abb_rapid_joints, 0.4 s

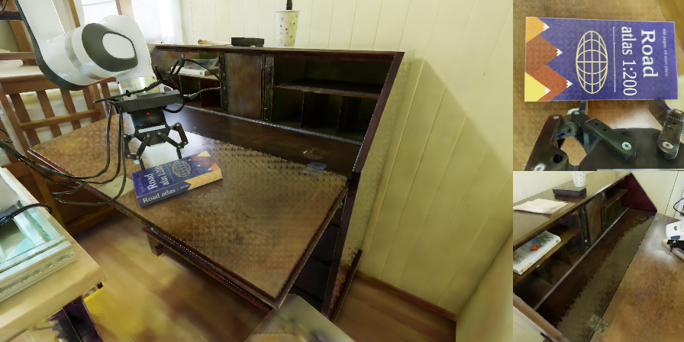R joints 38 13 -60 -161 -38 169 -44, 322 -172 -16, -7 -30 -95, -89 46 -8, 88. Camera -9 -693 285, 72 50 -47, 57 -82 1
MoveAbsJ [37.9,13.1,-60.1,-160.8,-38.2,168.7,-44.5], vmax, fine, tool0;
g_MoveTo 88.3;

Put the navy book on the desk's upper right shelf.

MoveAbsJ [39.6,16.3,-63.5,-160.4,-40.6,172.6,-41.6], vmax, fine, tool0;
